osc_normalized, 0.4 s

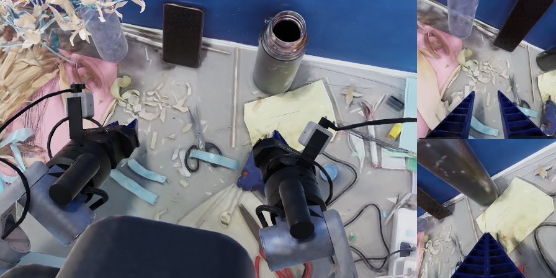R 387 -142 100, 75 16 -64, -18 -88 -44, 3. L 357 143 105, 69 -14 -71, 18 -92 35, 39. Camera 122 -60 1151, 22 4 -98, 18 -98 0

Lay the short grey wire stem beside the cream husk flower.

[0.184, -0.302, -0.056, -0.192, 0.013, -0.170, 1.00, 0.166, 0.170, -0.093, 0.429, -0.042, -0.023, 0.17]
